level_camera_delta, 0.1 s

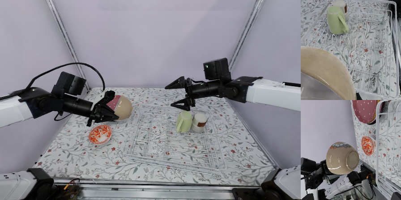R 83 304 386, -91 36 18, 34 93 -15, 86. L -144 344 309, 84 53 11, 11 3 -99, 4. Camera 579, -1 64 77, 100 1 0

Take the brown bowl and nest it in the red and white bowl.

R530534495481511470501 L461519494503504532496
